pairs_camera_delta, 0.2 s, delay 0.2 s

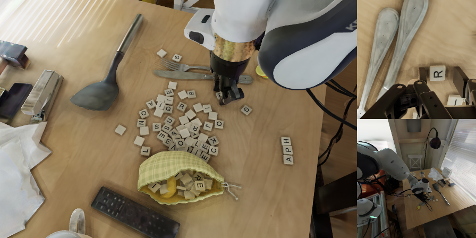R 102 -60 620, 1 45 89, 28 85 -44, 39. Camera 539, -1 -45 -89

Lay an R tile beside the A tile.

position x=-1 y=-1 z=-2 rotation rx=+0.1 ry=-0.2 rz=+0.1 grip=+1
